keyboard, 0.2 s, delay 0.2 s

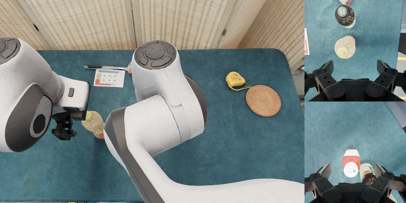R 2 591 193, 0 100 -1, -64 -1 -77, 85. L -236 565 184, 0 100 0, -2 0 -100, 85. Camera 839, -1 92 39, 100 1 0

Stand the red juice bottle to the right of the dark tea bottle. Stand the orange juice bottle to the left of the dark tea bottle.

R> d1 f1 s2
